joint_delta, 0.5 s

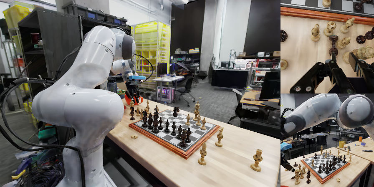R joints 37 39 10 -77 -25 87 -44, 498 349 85, -9 -55 -83, -99 -4 14, 29. Camera -109 -381 387, 65 72 -24, 75 -67 0

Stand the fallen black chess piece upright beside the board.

R499530497491499537516501
